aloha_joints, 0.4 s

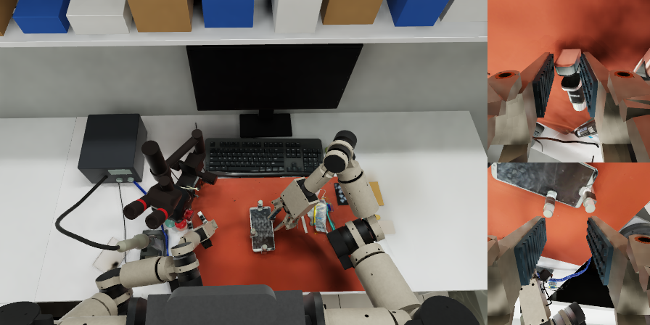R joints 162 -103 66 64 -124 122 122, 325 -141 169, -18 40 -90, -91 -42 0, 32. L joints 50 110 -17 -89 -9 104 76, 358 77 25, 45 -13 -88, -35 88 -31, 21. Camera 7 -23 1190, 45 -2 -89, -3 -100 1
[0.867, 1.919, -0.305, -1.549, -0.161, 1.818, 1.333, 0.28, 2.819, -1.806, 1.147, 1.124, -2.168, 2.130, 2.133, 0.42]

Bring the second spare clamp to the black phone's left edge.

[0.865, 1.867, -0.321, -1.659, -0.209, 1.792, 1.332, 0.01, 2.819, -1.806, 1.147, 1.124, -2.168, 2.130, 2.133, 0.43]
